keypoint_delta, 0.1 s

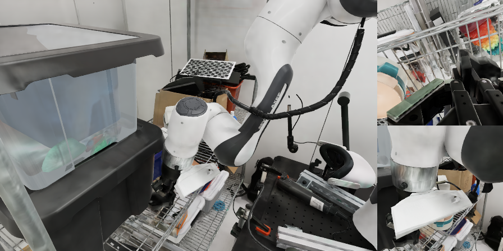R -67 531 505, -21 96 17, -73 -4 -68, 15. Camera 650, 0 49 87, 100 0 0

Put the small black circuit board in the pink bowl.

R530487539487499488510500509
